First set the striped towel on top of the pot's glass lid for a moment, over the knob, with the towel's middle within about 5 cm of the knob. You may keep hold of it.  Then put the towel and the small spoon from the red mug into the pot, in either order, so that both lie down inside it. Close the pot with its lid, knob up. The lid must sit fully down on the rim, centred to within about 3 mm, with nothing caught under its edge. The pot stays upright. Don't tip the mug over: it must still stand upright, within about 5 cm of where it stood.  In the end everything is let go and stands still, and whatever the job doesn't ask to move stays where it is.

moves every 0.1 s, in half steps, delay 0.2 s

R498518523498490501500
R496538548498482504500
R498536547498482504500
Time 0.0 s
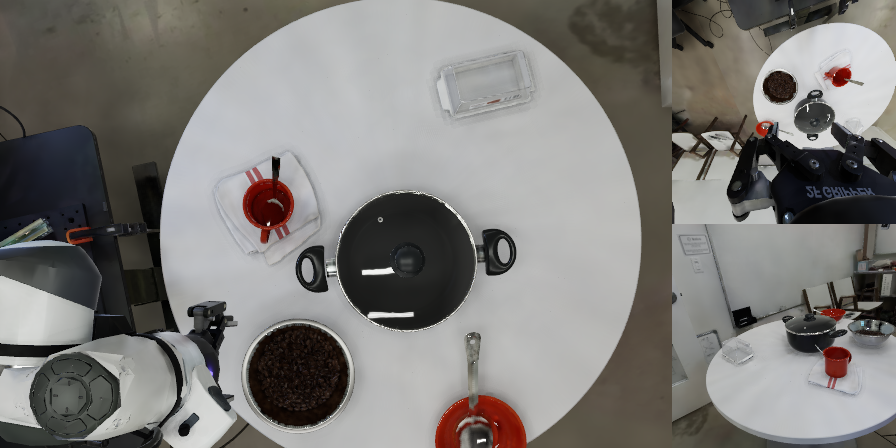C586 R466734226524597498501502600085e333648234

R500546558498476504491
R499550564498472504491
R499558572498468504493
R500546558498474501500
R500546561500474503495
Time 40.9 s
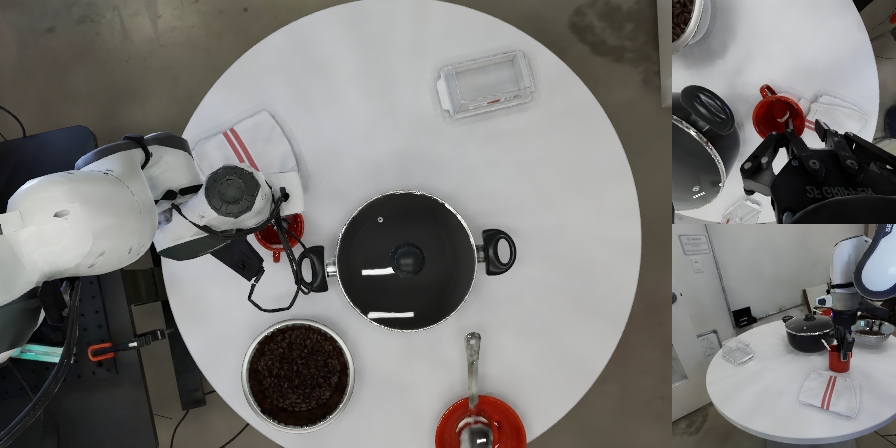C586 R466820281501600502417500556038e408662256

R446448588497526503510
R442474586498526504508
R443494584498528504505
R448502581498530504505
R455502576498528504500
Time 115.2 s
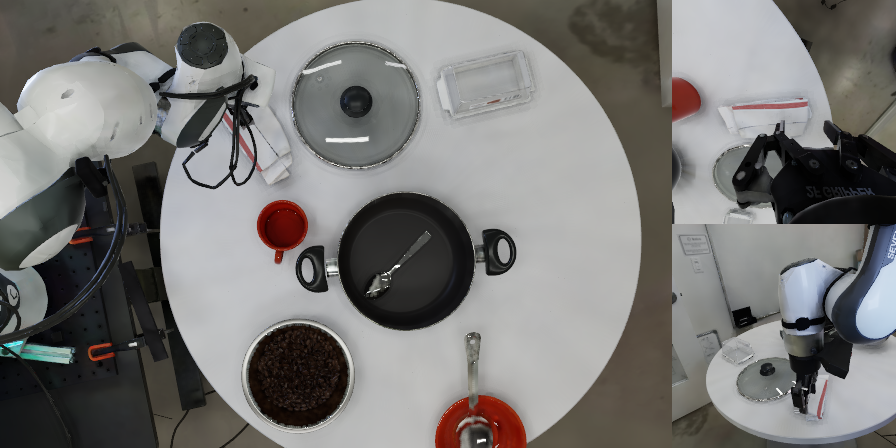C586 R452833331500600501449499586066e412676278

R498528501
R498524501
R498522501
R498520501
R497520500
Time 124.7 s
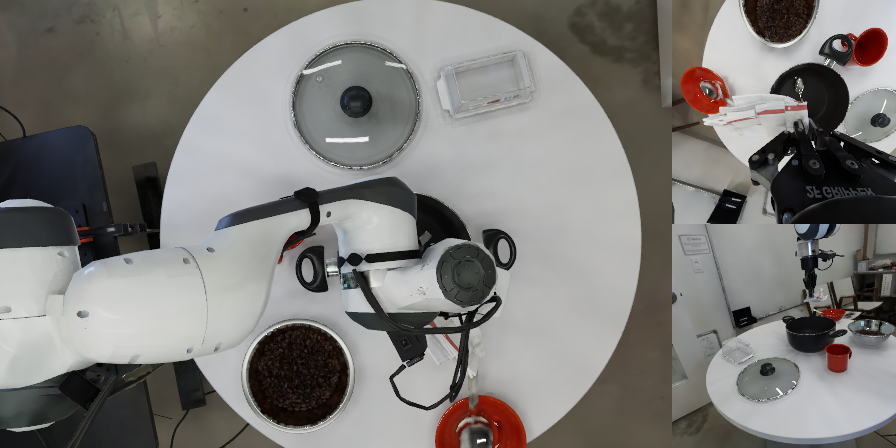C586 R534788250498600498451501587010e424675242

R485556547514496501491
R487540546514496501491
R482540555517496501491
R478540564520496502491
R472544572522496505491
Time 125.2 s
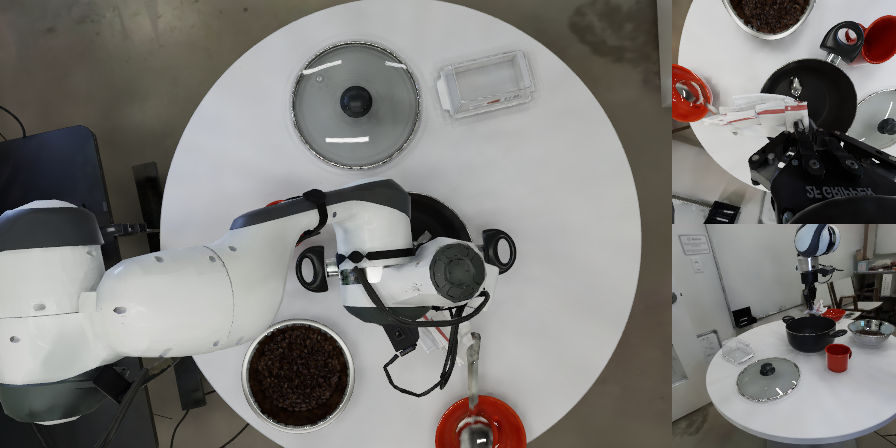C586 R531802254496600501451497587010e428681243

R477530562518496503491
R479536558521496503491
R482542555521496503491
R480550557524498503491
R485542550521498503491
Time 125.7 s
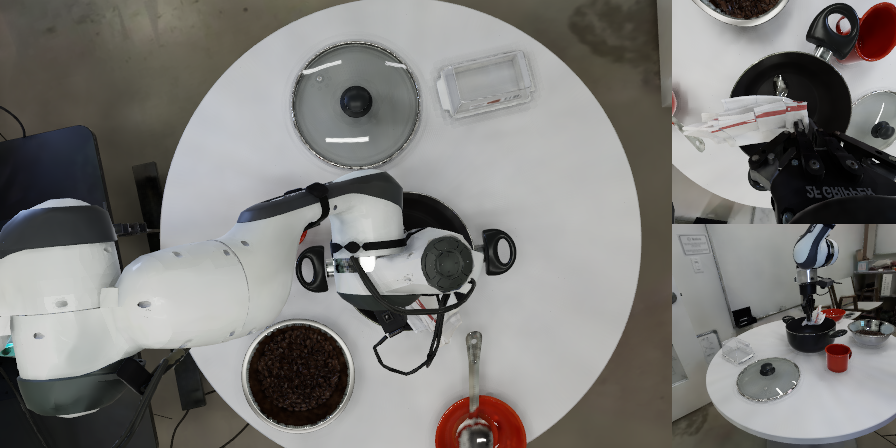C586 R526813263491599508451489586010e431685243

R488538544520498502491
R494528539517498501491
R500520537517498501491
R503514534516498500491
R509508532517498498491
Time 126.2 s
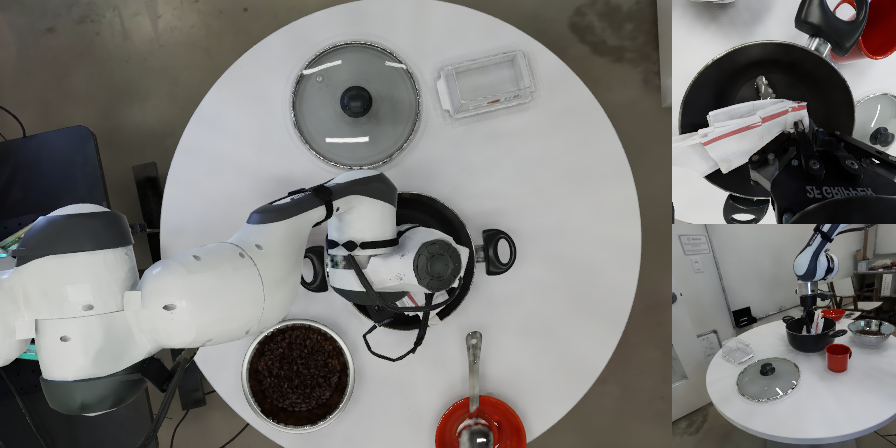C586 R521824267487598514452481586010e434691242

R512502529516498497491
R513498528514498498491
R514496525513498497491
R514494525513498497491
R512494526513498497491
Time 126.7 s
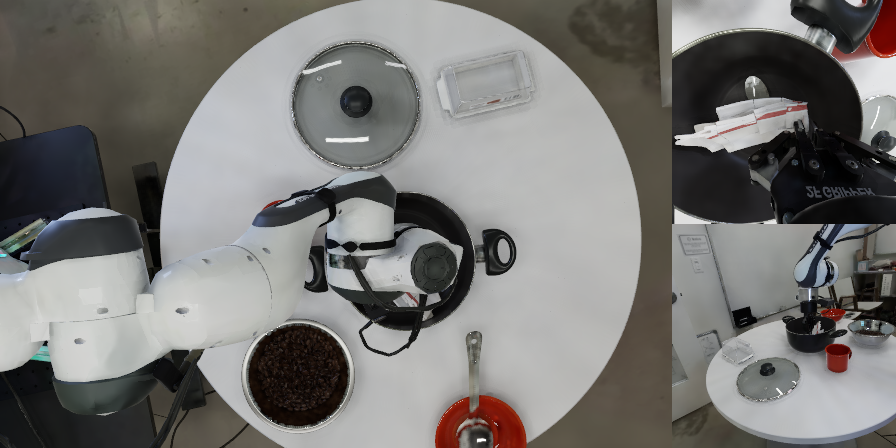C586 R520829269486597517452478585010e435694242

R514490525513498497491
R515486524511498498491
R517480520510498497491
R517478520510498497491
R516476518510498497491
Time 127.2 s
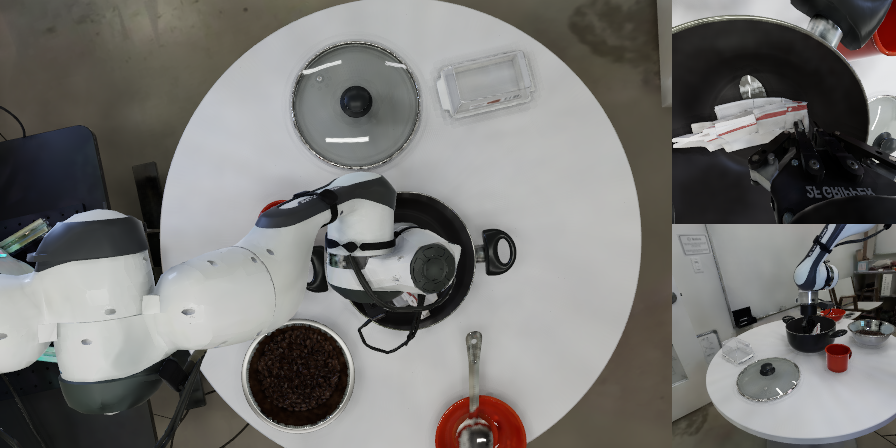C586 R520832270485597519452477585010e436696241

R514476520510498497491
R512478516509498498491
R506484510
R500488506
R496494501
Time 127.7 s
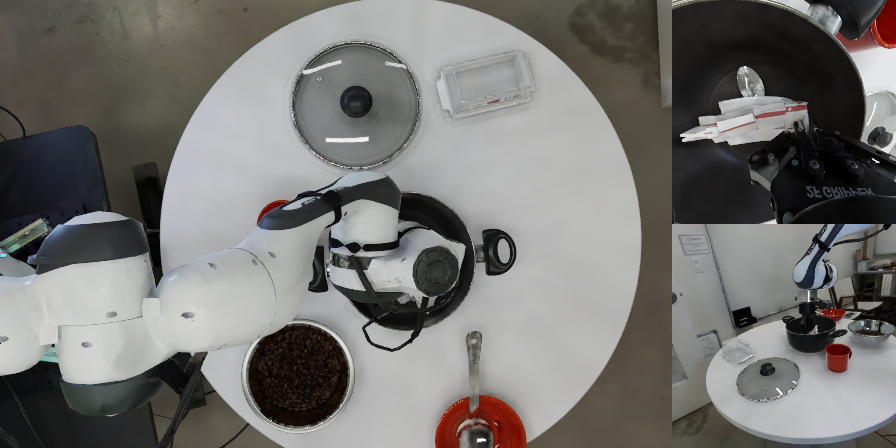C586 R522830273487597523451474583010e436696241

R493496501
R493496498
R493496498
R493496498
R496496498
R496496498
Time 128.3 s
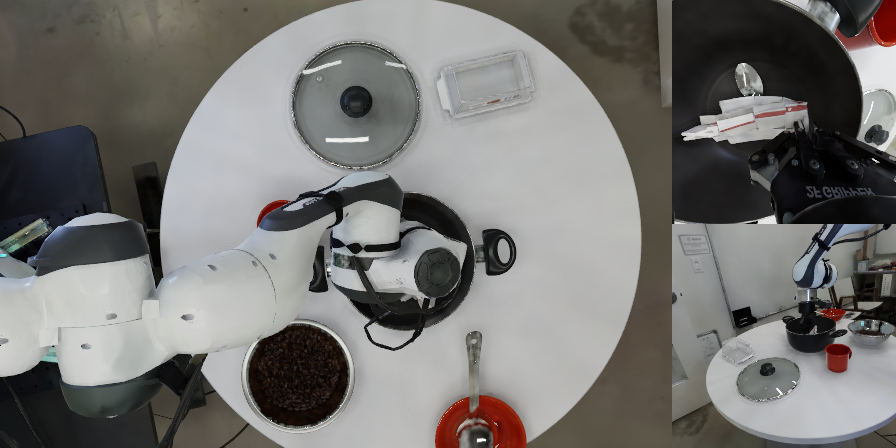C586 R522829273487596523451473583010e436696241

R497498497
hold
hold
hold
hold
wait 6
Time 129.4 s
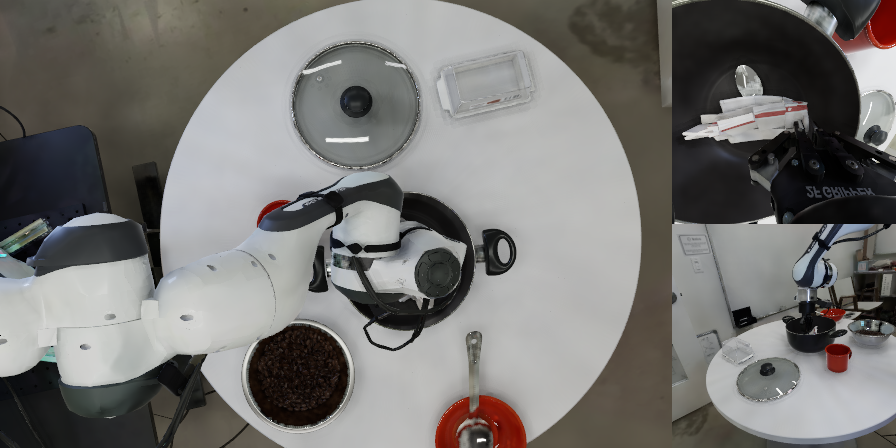C586 R522829273486596523451473583010e436696241

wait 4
R501500502499500498521
R501500502499500498521
R501500502499500498521
R501500502499500498512
hold
hold
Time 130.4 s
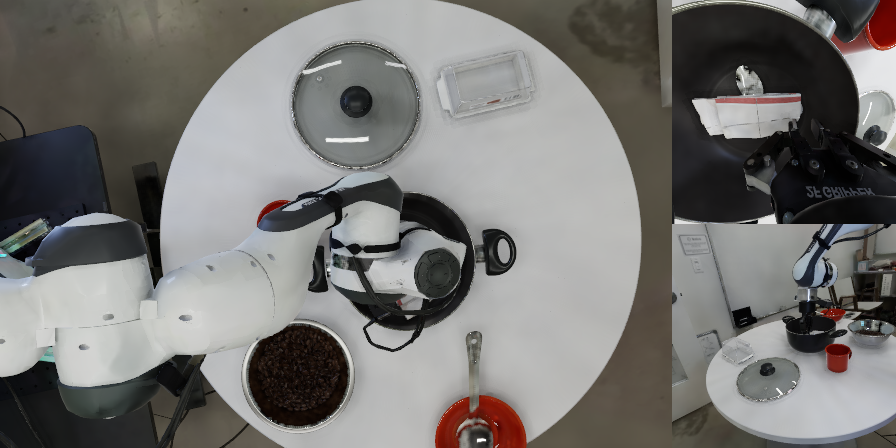C586 R522829273486596523451473583031e436695241

hold
hold
hold
hold
hold
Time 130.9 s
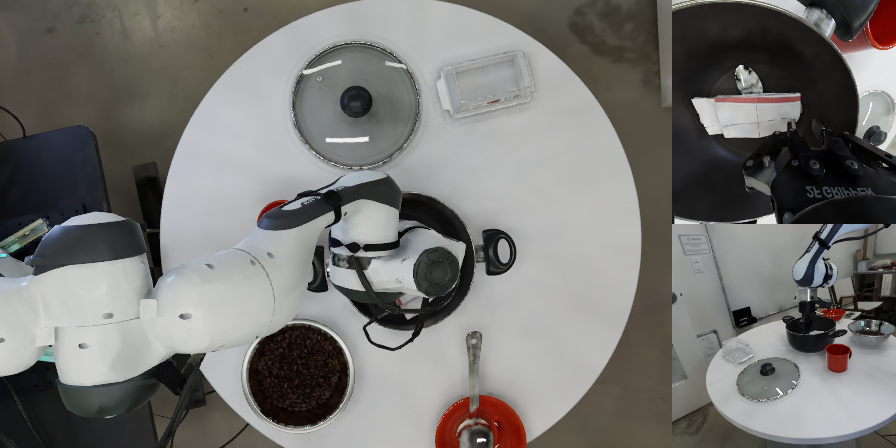C586 R522829273487596523451474583031e435694241

hold
R505472493495502497500
R508442488488502492500
R510402481480500489500
R508370475473500487500
R501354486467500483500
R495350497464500483500
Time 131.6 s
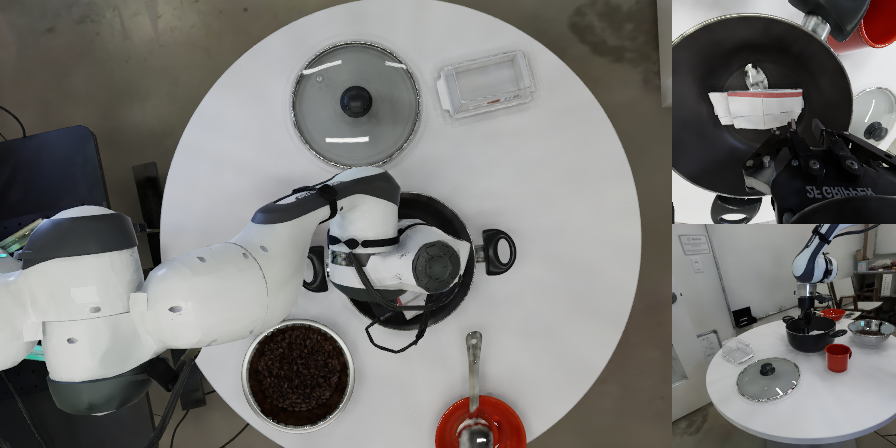C586 R525819271492598516450482585031e432689244

R478386530472500489507
R467426557483500496507
R461462571490500501505
R460490574493500504505
R464502575495500504505
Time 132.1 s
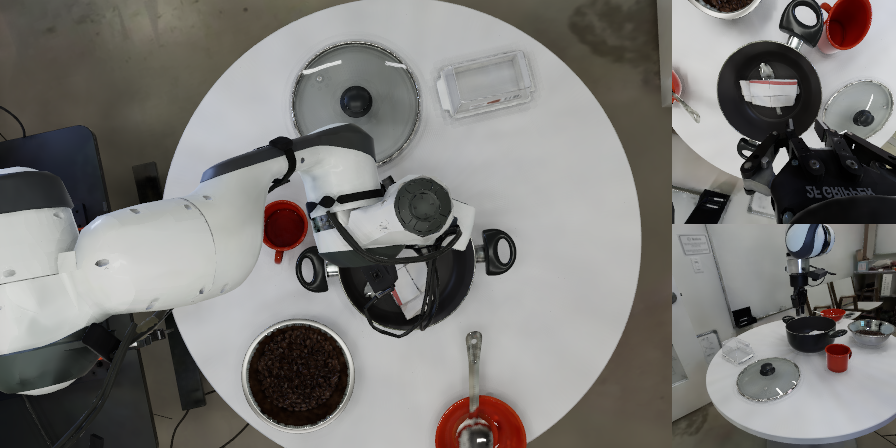C586 R525797278502600503450498586038e423675251

R469506577495498504500
R471504580495498504505
R472502584495498504505
R474502586
R476504589497500503505
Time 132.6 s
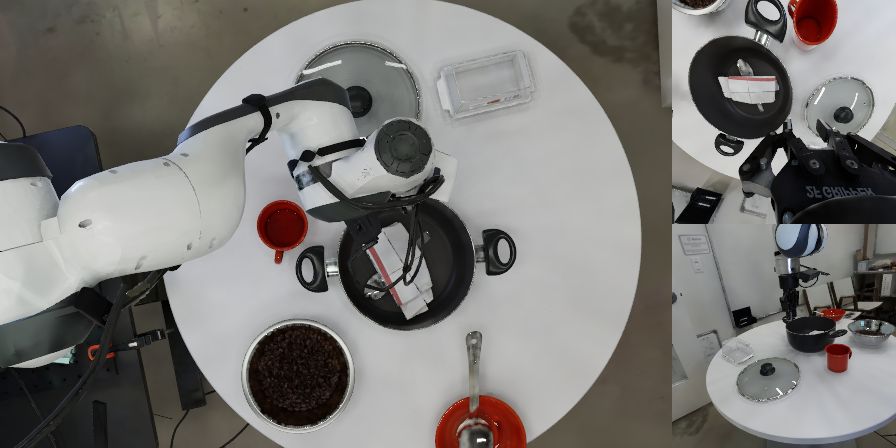C586 R518797296501600502449499586048e420674258

R478504590497500503505
R480504591
R484506592497500503506
R487512595498500504506
R489518594
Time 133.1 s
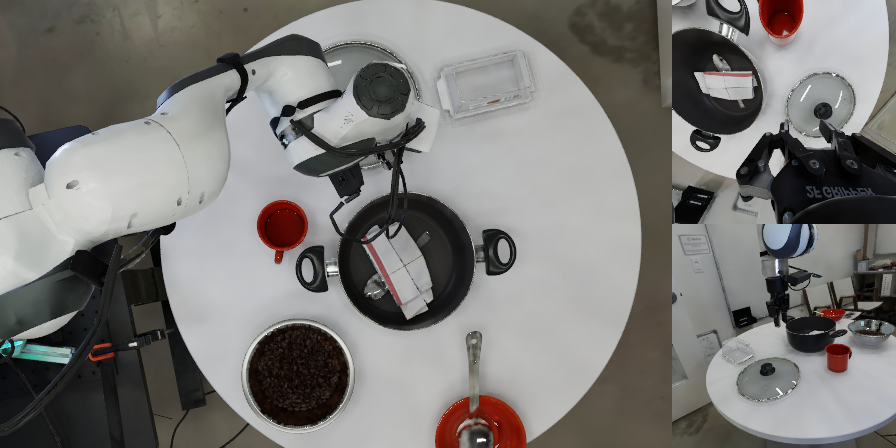C586 R513797311502600502450499586054e418674264

R492538589497498505506
R494556582495498504507
R499568572495500504505
R503560553
R513560536497500503506
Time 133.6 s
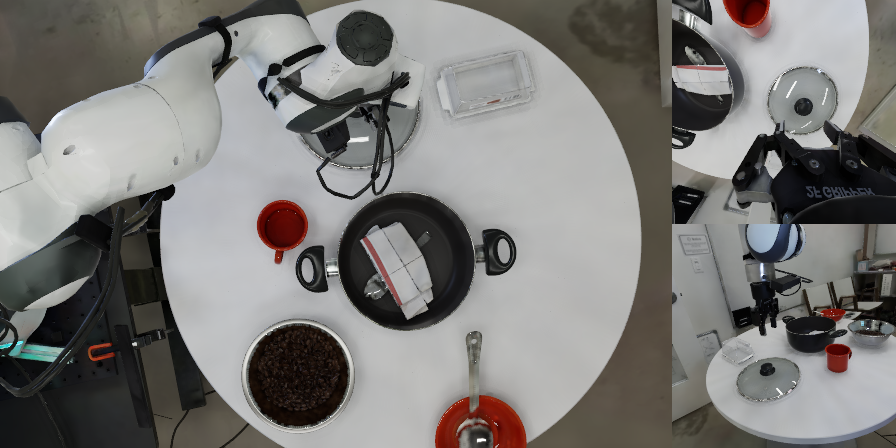C586 R508800327501600502449499586066e418677270

R517556523498500501506
R520554517498500501505
R519552516
R519548516
R517542517
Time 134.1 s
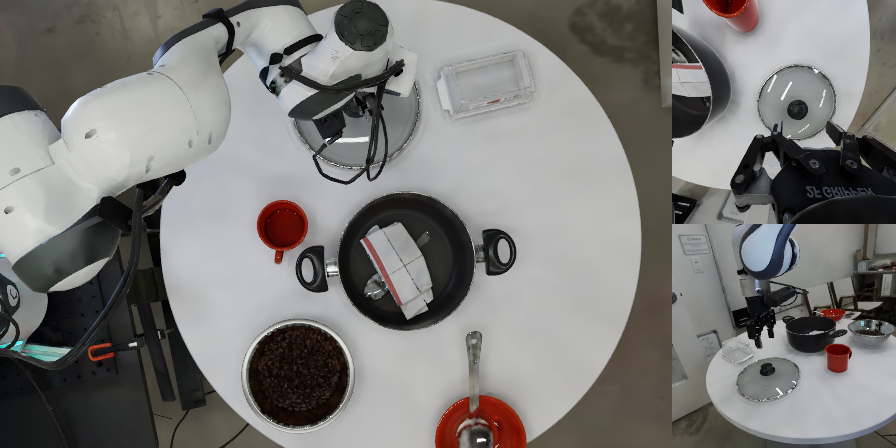C586 R507809330500600501450499586072e421683273

R517538517
R516536515
R516534515
R515534514
R516528513
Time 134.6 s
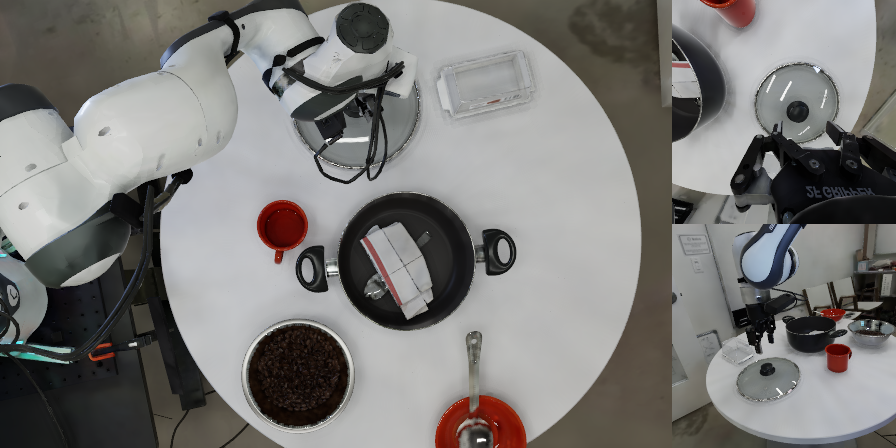C586 R507813331499600501450499586072e422686274

R516524513
R518518511
R516516510
R515516511
R513516510
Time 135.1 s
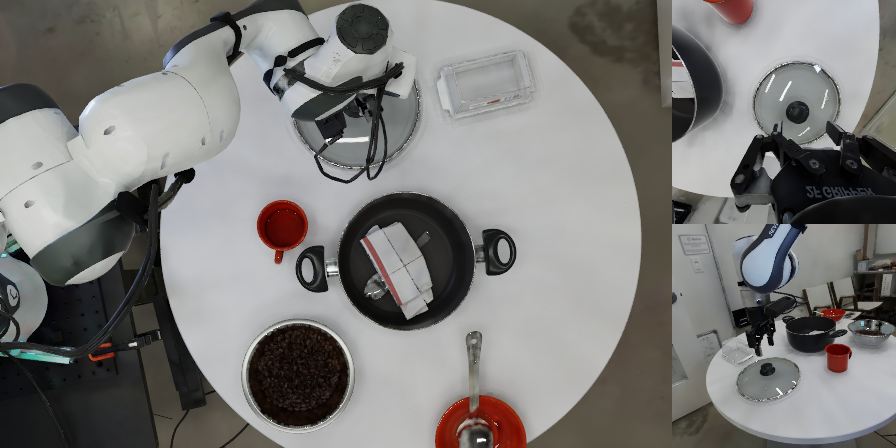C586 R507814331500600501450499586072e423688275

R511516509
R507512508
R504506505
hold
R499496498
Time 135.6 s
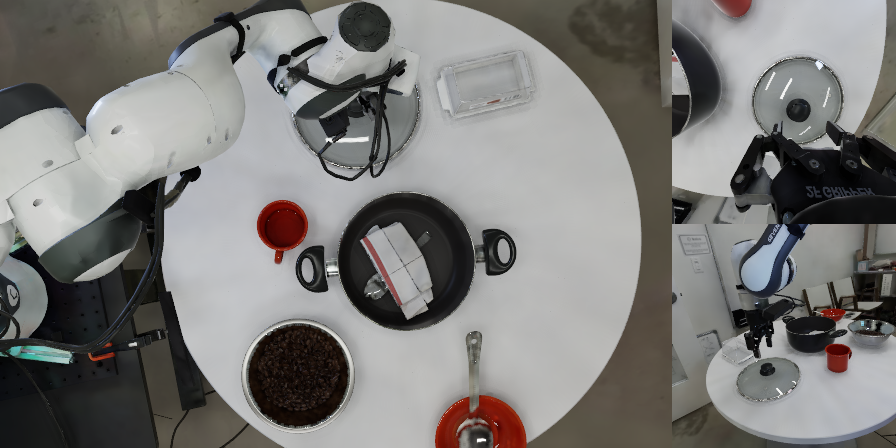C586 R509817333501600500449500586072e424690276

R497494497
R496494495
R495496494
R495496494
R496498495
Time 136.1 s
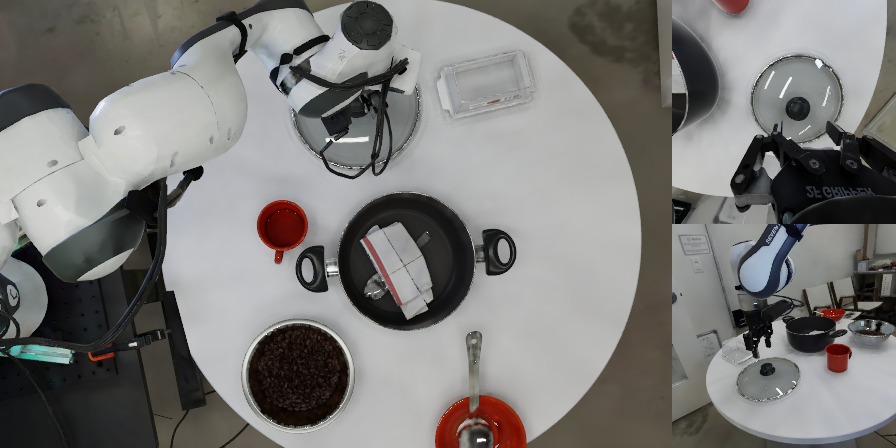C586 R509817333500600500450500586072e424691276

R496496498
R496496498
R496496498
R496496498
R497496497
R497522497
R497544497
R497548497
R502558499
R507560502
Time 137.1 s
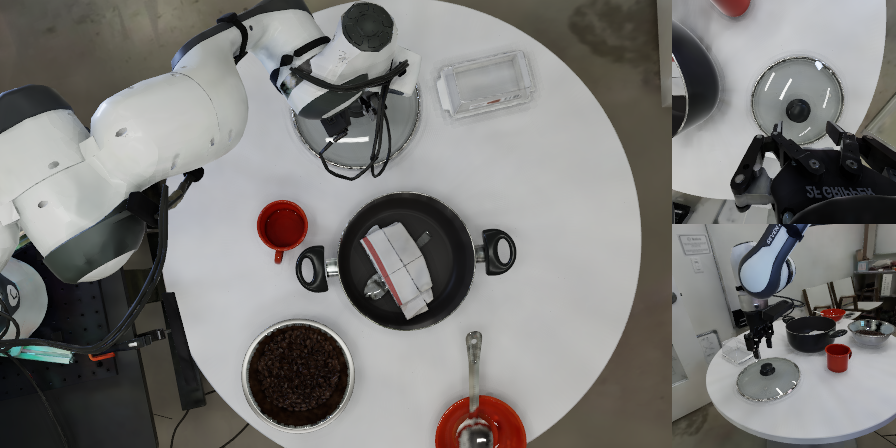C586 R508819332499600500450500586072e425692276

R512556505
R516552507503500495500
R521546509503500495500
R523540509503500495500
R523538509503500495500
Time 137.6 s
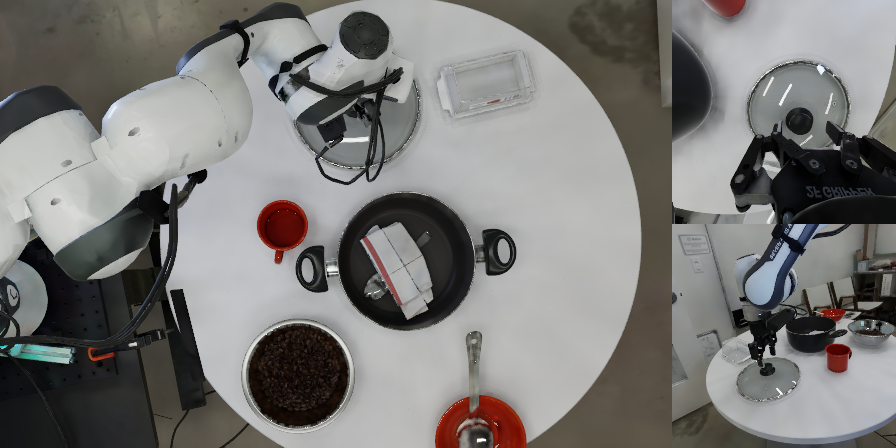C586 R506826331497600499449499586072e426695276

R523536509503500495500
R523538509502500493500
R522532510502500493500
R522528510502500493500
R521522509503500495500
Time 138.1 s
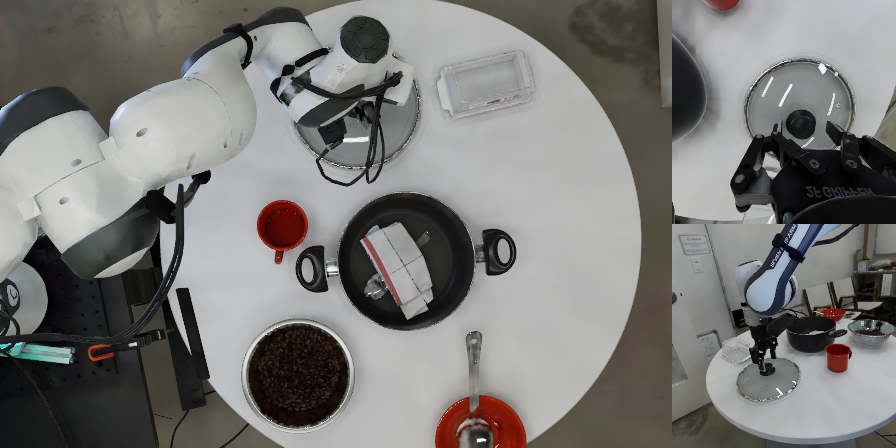C586 R506830331497600499449499586072e427697277

R521518509503500495500
R521516509503500495500
R521516509503500495500
R516516507
R511514504
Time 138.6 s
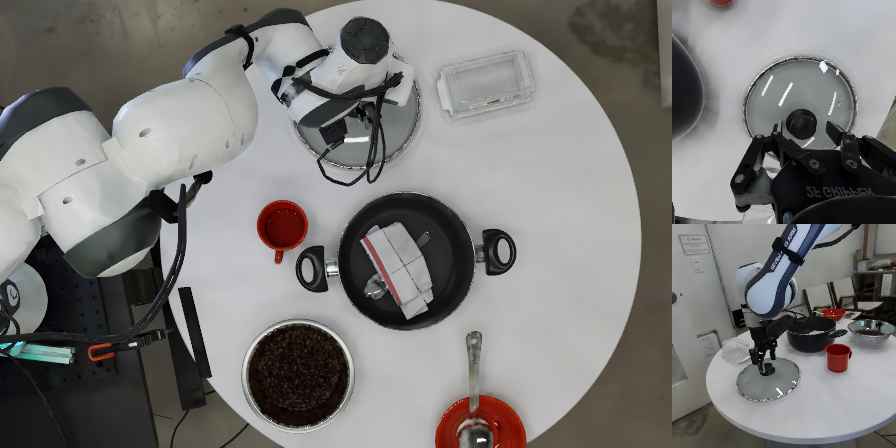C586 R507831332498600500450499586072e427699277

R507508502
R504502502
hold
R500496500
R497496500
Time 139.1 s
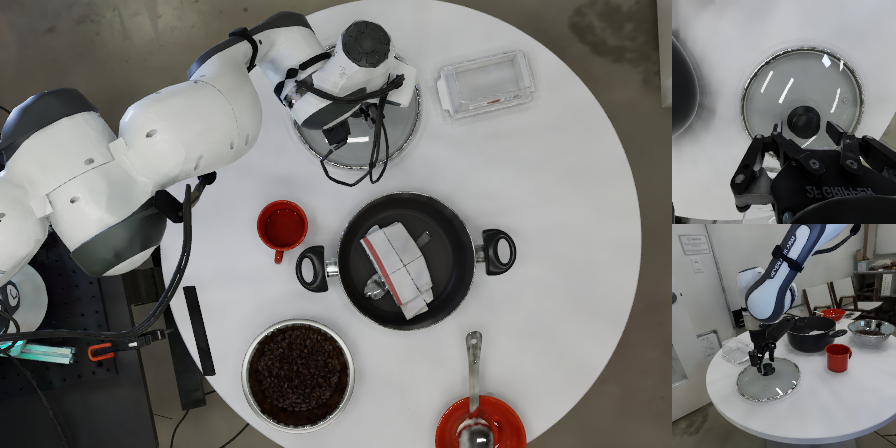C586 R509833332500600501450499586072e428701277

R496498498
R496498498
R496498498
R496498498
R496498498
R496498498
R496498498
R496498498500500500460
R496498498500500500460
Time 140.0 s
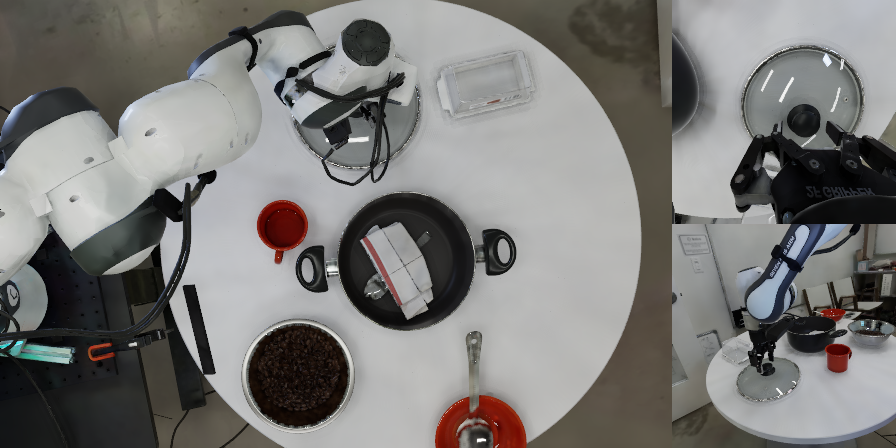C586 R509833333500600501449500586072e428701277

R496498498500500500460
R496498498500500500460
R496498498500500500460
R496498498500500500460
R496498498500500500460
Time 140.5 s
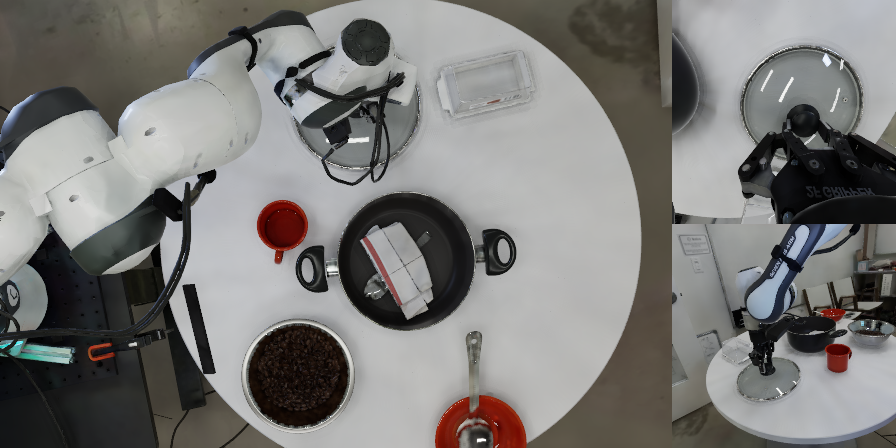C586 R509833333500600500449500586045e428701278

R496498498500500500460
R496498498
R496498498
hold
hold
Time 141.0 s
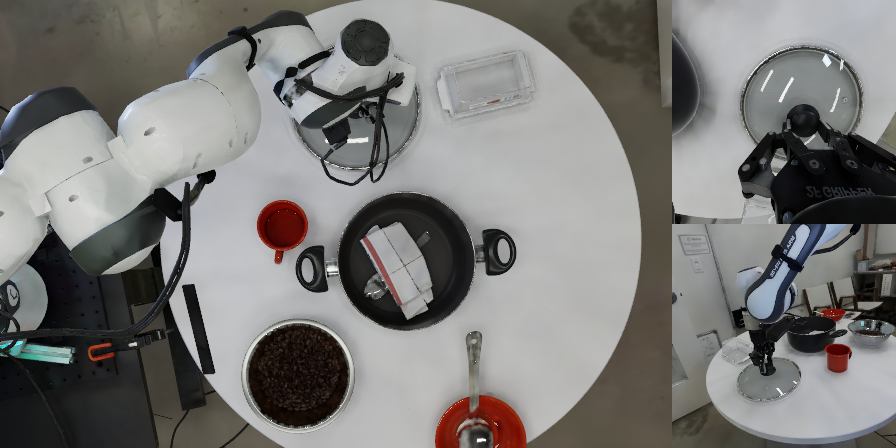C586 R509833332500600500449500586046e428701277

R501464502
R504430502
R505384503
R505342503
R502316499
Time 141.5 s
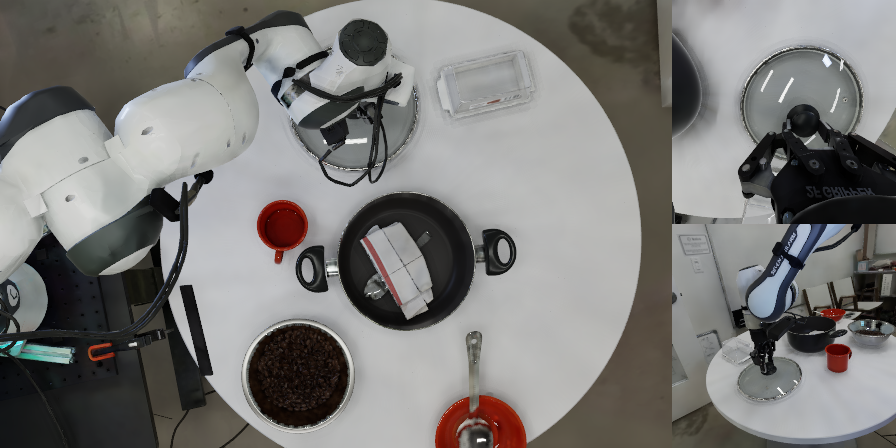C586 R509827332501600501449500586046e426695276

R495354497
R492356494
R499378462
R509384431
R520414406
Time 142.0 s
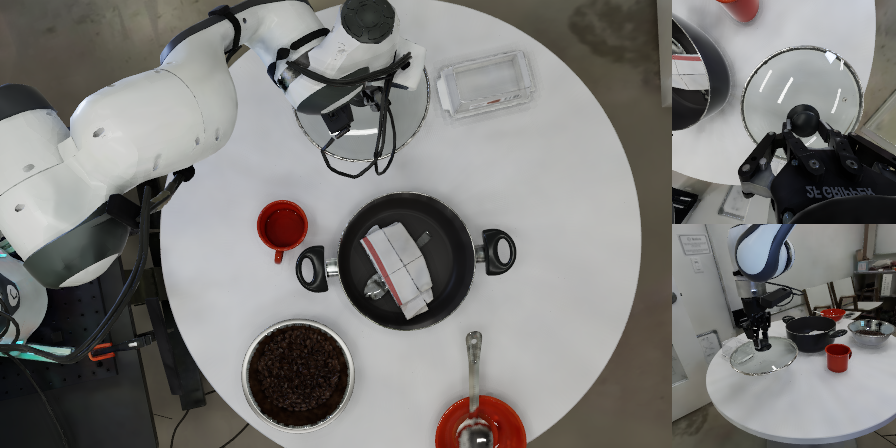C586 R510804332502600500449501586046e421683273

R527440393
R527464393
R519478423
R521482432
R525480437
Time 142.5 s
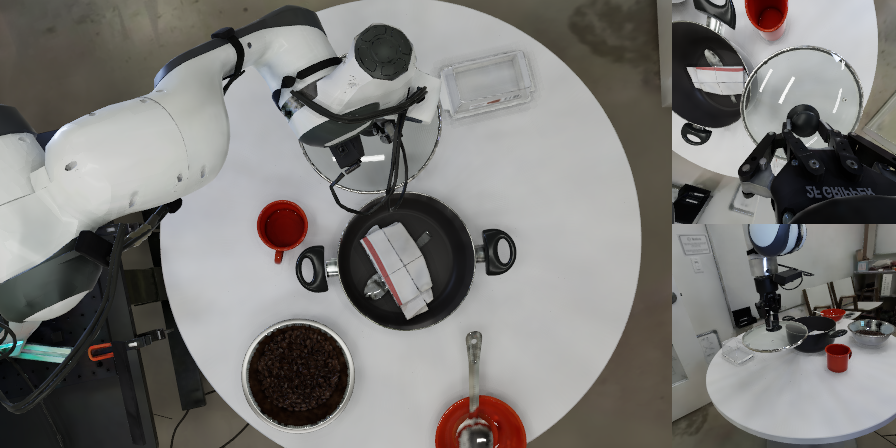C586 R514795313500600499450501586046e419676265

R531478429
R529476441
R532474436
R534474432
R538476425
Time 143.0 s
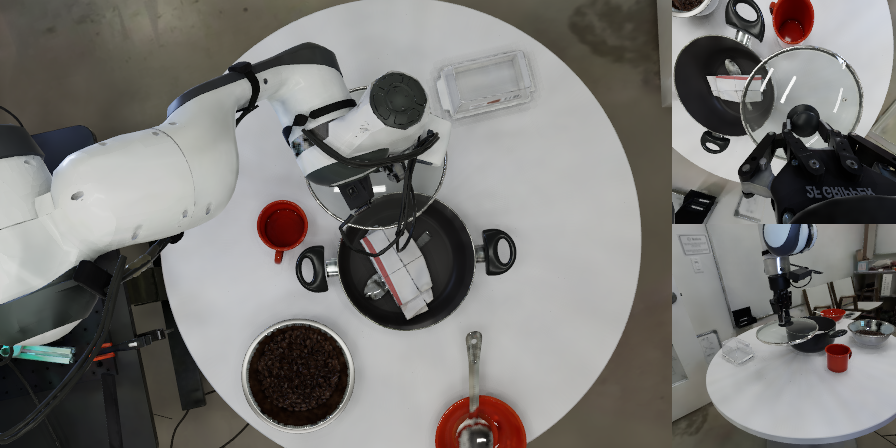C586 R517796299499600499450500586046e420674260

R534476439
R535476436
R536478435
R540476426
R536476440
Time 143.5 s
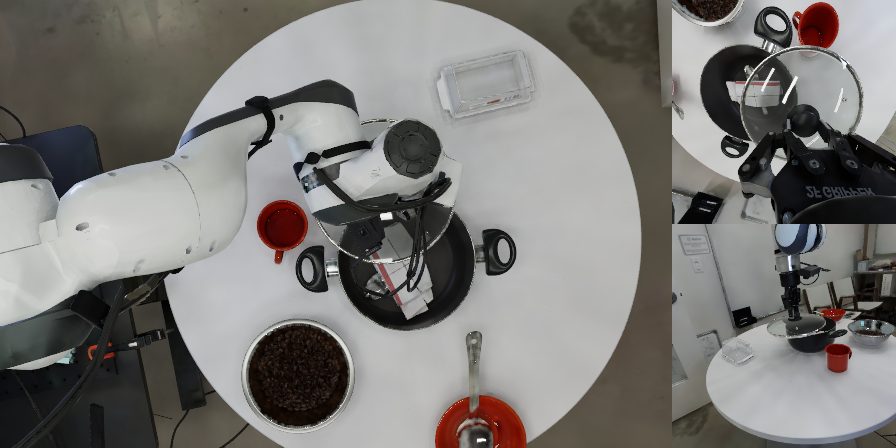C586 R521796284498600499450500586046e421673254

R537476436
R541478434
R542478432
R540478439
R539486451
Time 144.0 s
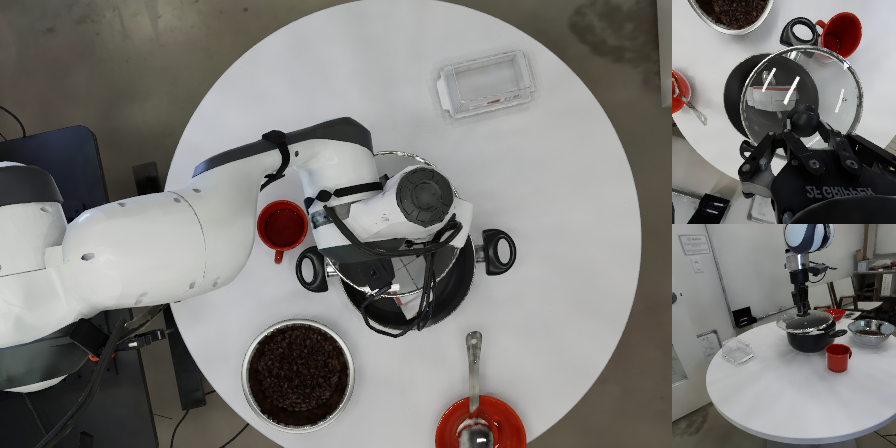C586 R524796271498600499450500586046e422673250

R538492465
R537496476
R537500482
R538504486
R538506489
